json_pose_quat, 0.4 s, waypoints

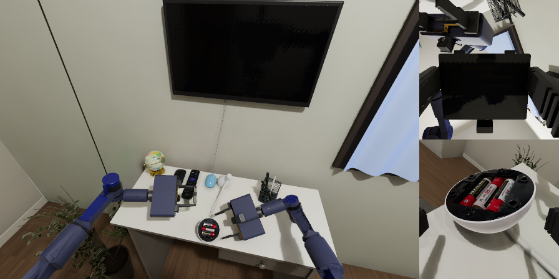R 464 -63 54, -13 93 -35, 85 28 44, 82. L 524 47 157, 4 -100 -9, 91 0 42, 59. Base. Camera 40 -3 783, 80 -2 -60, -2 -100 1
{"right": {"position": [0.464, -0.063, 0.054], "rotation": [0.327, -0.376, -0.731, -0.467], "gripper": 0.082}, "left": {"position": [0.524, 0.047, 0.157], "rotation": [0.575, 0.616, 0.409, -0.351], "gripper": 0.059}, "base": [0.000, 0.000, 0.000]}

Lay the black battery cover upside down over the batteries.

{"right": {"position": [0.463, -0.047, 0.048], "rotation": [0.328, -0.376, -0.730, -0.466]}, "left": {"position": [0.519, 0.045, 0.153], "rotation": [0.555, 0.663, 0.395, -0.310], "gripper": 0.052}}
